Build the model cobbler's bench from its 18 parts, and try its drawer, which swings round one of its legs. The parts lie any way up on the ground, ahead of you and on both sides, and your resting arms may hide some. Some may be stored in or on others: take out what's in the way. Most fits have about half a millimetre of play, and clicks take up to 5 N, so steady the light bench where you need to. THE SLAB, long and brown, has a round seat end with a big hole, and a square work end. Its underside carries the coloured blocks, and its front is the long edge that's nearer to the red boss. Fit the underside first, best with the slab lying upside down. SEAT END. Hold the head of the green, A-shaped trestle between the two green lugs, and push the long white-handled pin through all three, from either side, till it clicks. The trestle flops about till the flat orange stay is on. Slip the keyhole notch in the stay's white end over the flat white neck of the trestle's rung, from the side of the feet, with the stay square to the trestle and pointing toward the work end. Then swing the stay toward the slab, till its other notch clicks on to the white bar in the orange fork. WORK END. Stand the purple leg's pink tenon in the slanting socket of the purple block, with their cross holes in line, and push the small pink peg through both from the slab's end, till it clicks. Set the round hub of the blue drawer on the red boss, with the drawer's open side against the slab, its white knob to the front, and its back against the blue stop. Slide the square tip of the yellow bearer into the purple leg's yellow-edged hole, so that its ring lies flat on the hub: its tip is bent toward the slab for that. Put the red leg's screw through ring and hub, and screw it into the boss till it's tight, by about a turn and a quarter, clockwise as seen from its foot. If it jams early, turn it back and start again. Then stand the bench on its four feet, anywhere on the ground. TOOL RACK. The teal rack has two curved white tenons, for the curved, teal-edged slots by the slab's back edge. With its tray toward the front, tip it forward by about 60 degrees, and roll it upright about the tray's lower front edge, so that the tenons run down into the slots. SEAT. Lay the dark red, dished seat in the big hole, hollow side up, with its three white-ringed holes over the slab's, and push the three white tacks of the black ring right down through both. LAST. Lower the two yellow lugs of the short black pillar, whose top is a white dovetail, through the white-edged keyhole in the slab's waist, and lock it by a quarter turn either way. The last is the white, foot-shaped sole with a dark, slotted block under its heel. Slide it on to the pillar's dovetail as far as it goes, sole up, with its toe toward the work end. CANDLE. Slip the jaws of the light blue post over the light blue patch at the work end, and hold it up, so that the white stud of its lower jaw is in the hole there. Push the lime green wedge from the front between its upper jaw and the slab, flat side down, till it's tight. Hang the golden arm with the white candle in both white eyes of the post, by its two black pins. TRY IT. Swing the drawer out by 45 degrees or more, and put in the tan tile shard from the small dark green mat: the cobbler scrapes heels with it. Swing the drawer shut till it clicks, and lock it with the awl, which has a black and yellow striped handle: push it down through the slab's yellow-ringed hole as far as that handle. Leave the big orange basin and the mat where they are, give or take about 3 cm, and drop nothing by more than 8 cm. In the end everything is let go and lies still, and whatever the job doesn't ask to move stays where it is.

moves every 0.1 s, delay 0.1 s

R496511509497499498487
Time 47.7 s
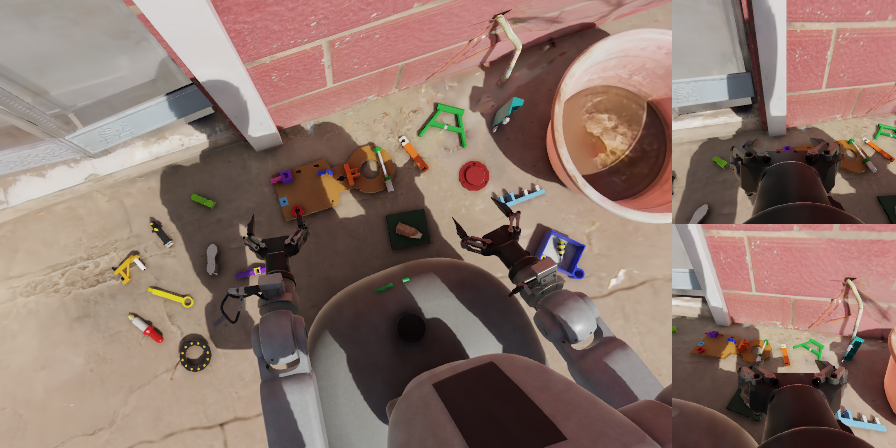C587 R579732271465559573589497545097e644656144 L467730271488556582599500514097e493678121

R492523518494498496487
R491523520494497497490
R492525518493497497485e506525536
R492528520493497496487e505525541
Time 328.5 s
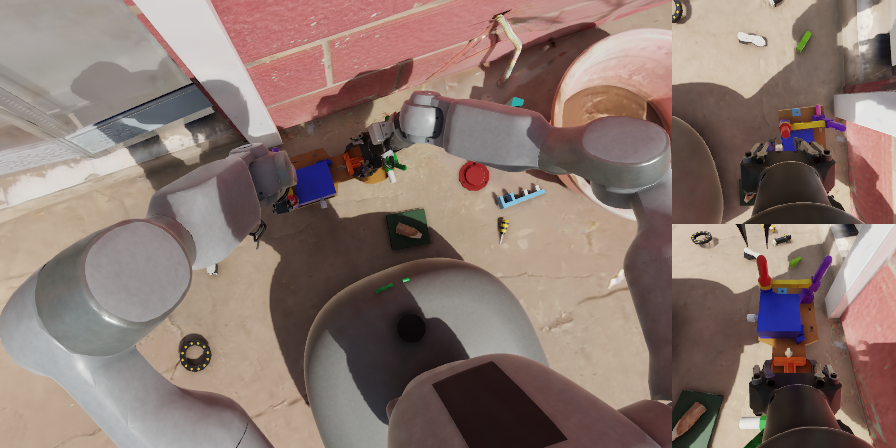C587 R510767303452587486471499596060e606645276 L475737277511599499476504597032e448584235

L506487496498485488506
L507487498499484488506
L506488497498484489506
L508488495497484489500
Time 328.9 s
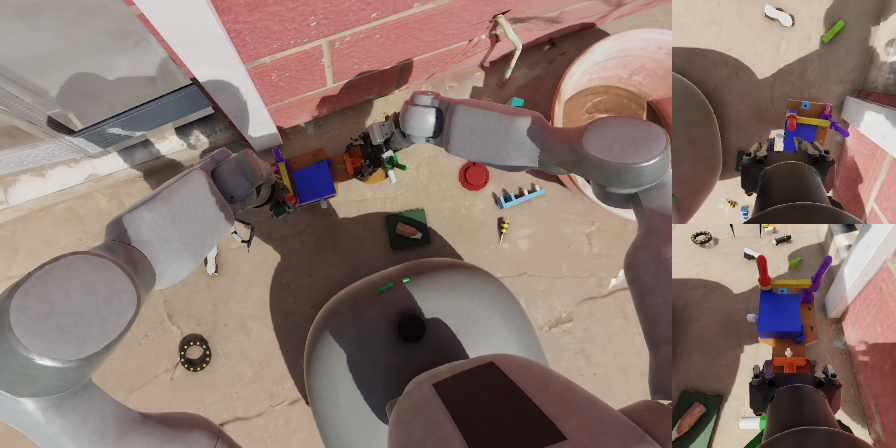C587 R510767303452587486471499596060e606645276 L477733275526597500458511590037e440584228

L507487496497484490500
L506487496497484491500
L507487496496484491505
L507487496495483491505
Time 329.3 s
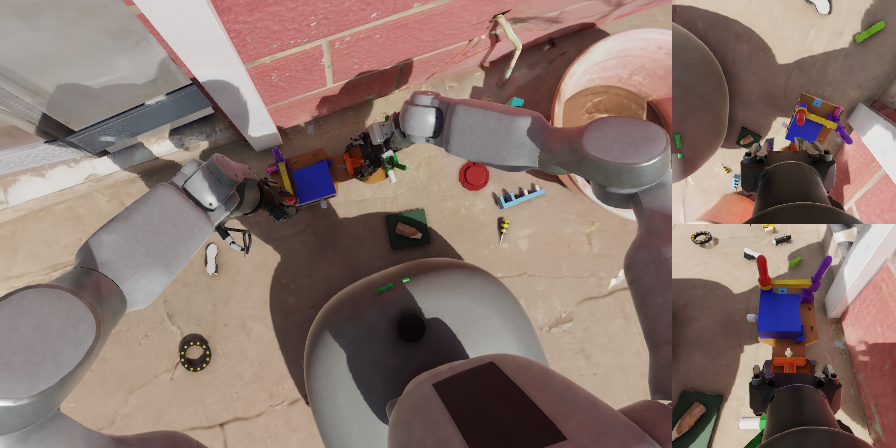C587 R510767303452587486471499596060e606645276 L480728273539592503440523577039e432585221

L507487496495483491505
L507487496495483492500
L507487495494484492500
L508487495494484492500
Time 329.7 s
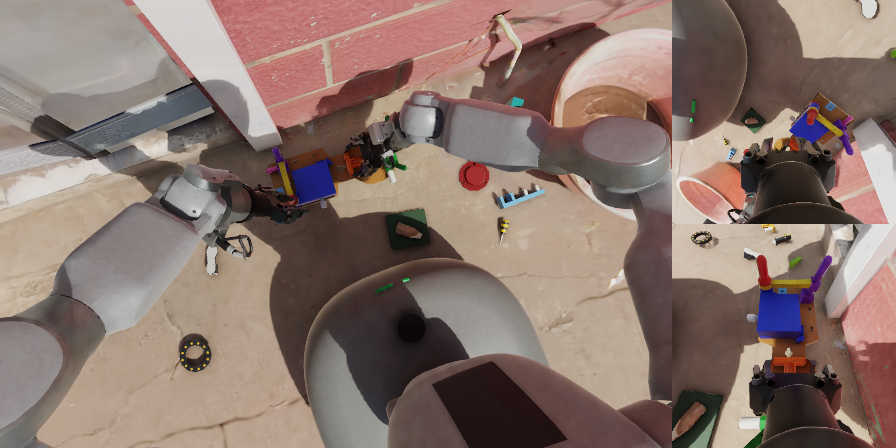C587 R510767303452587486471499596060e606645276 L482723272549587507427536558045e427586214

L507487496494484493505
L507487495493484493505
L508486495492484493505
L507487495492484493500
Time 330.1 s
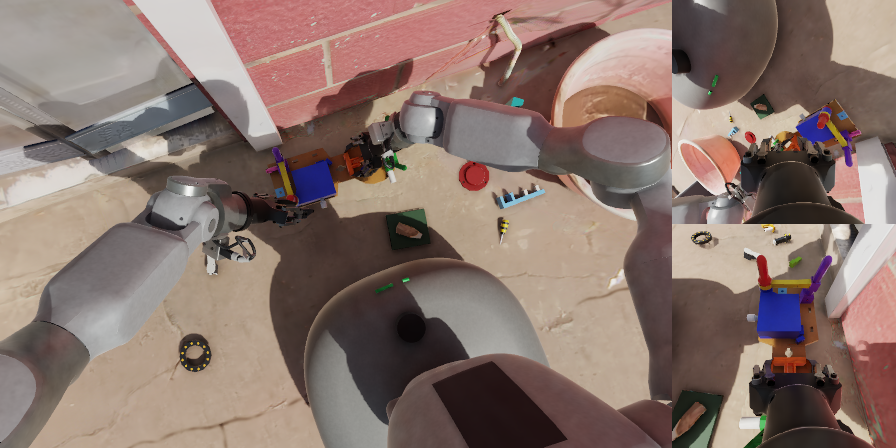C587 R510767303452587486471499596060e606645276 L485718270556582512420549534049e423586207

L508487495491485494500
L507487494491485494500
L508486495491485494505
L507487494490485494505e500491494
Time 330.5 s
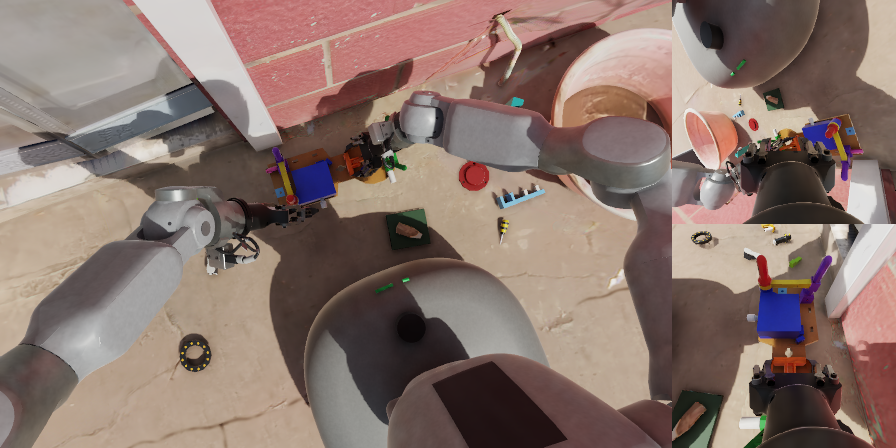C587 R510767303452587486471499596060e606645276 L487713268560579515420559508051e420585202

L507487494489486493505e502488498
L506489492488486494500
L506489492488486495500
L507488492488487494500
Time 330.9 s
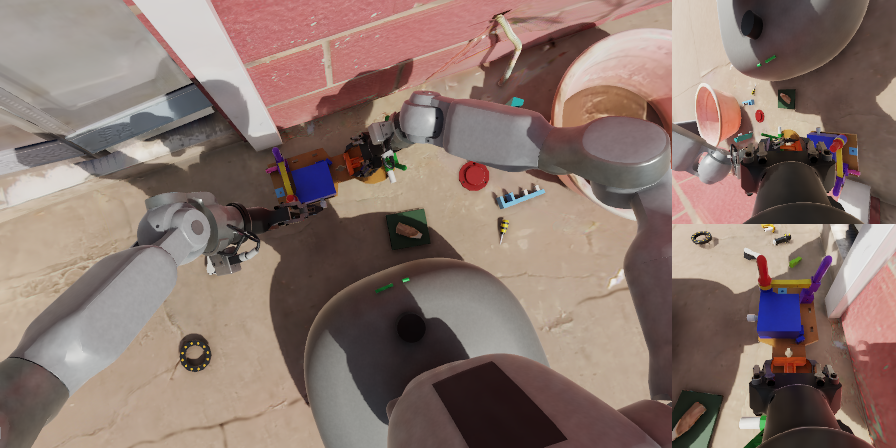C587 R510767303452587486471499596060e606645276 L490708266564575516427566481056e420582200

L504493495493493496500e503491502
L500499497e503494504
hold
hold
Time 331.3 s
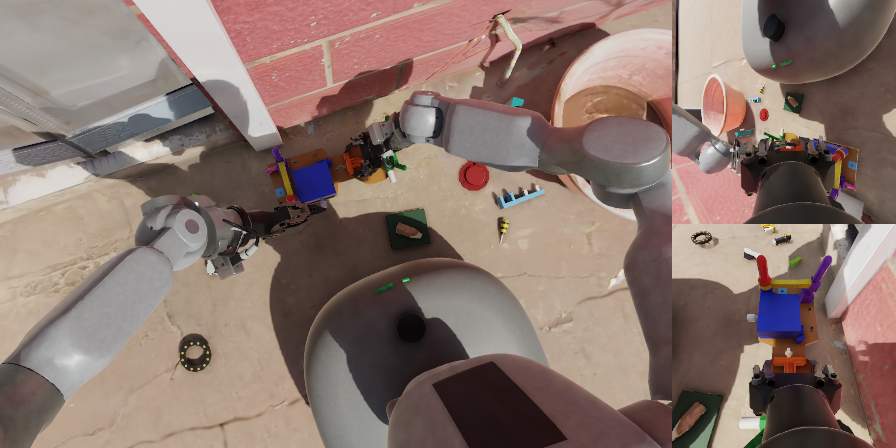C587 R510767303452587486471499596060e606645276 L491706265566574516432567470056e421579199

hold
L503495497494494498505
L506489495489489495505
L507487493487488493506
L506488493487488493500
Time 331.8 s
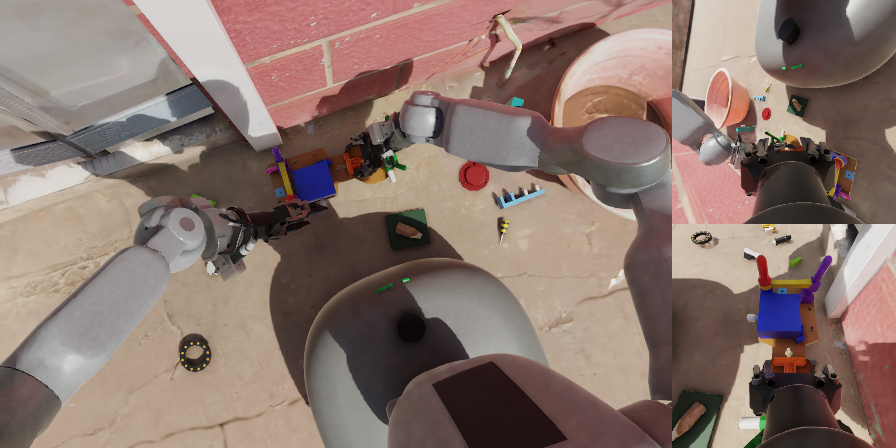C587 R510767303452587486471499596060e606645276 L493703264568572516440566455061e421578199

L506489493486489493500e508486507
L507488493486489493500e509486508
L505489493486490494500
L506488492486490493500
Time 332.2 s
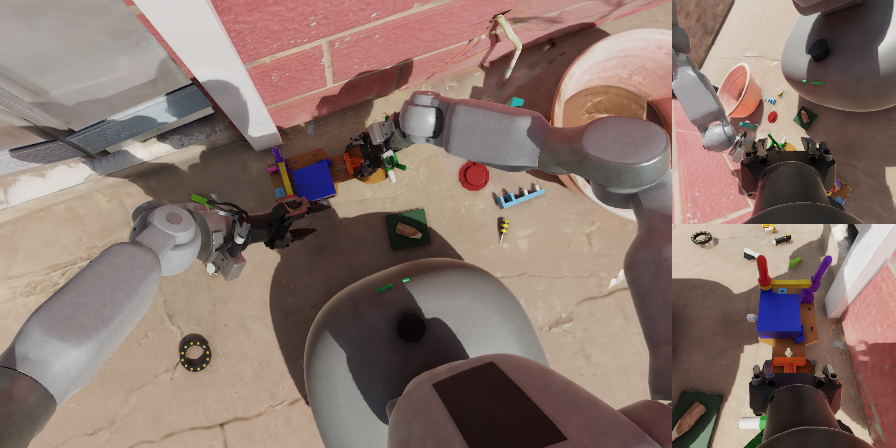C587 R510767303452587486471499596060e606645276 L495697262572567514457561433063e423573201

L506488493486490492507
L506488493486491491507e499500498
L505488493486491491507e494505492
L506486495486491491500
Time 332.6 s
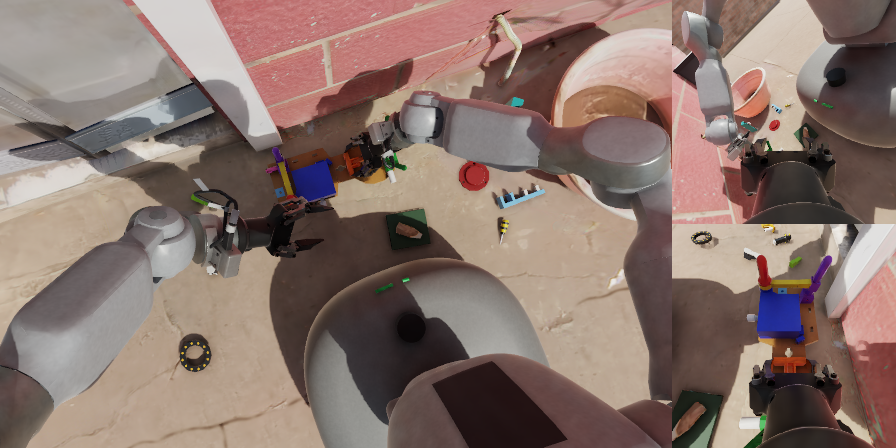C587 R510767303452587486471499596060e606645276 L498692259578561512474549416070e424572201

L507486495486492490500
L507486496487492489500e488516484
L506487496487491489505
L507486495487492489505
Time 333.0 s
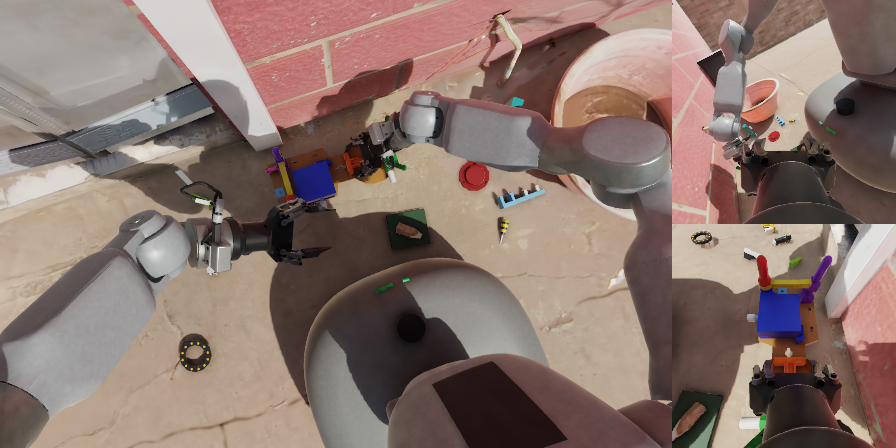C587 R510767303452587486471499596060e606645276 L501686257585551511492533406072e420576196

L507487493487493488506e490515487
L506487493487492487500e488521482
L506485495488492487500
L507485495489493487500
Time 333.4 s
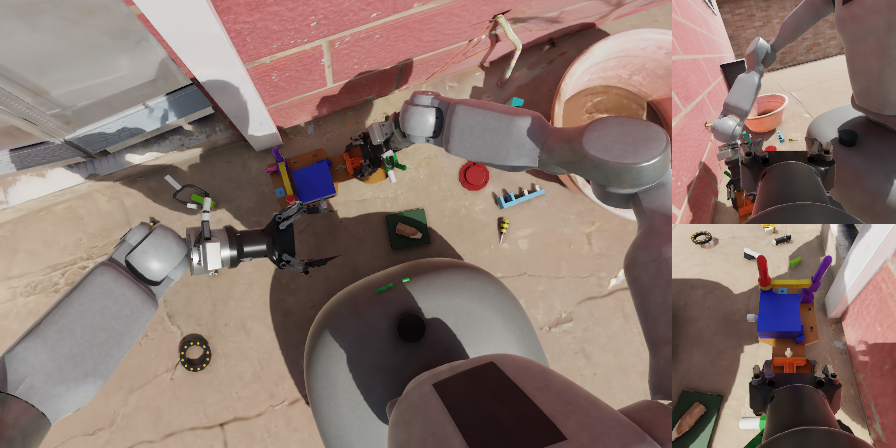C587 R510767303452587486471499596060e606645276 L504679254593536513509511401079e417583191

L508486494489494486505e490523481
L508486493489494485505e488529476
L508483495490493484506
L508483495490494485500
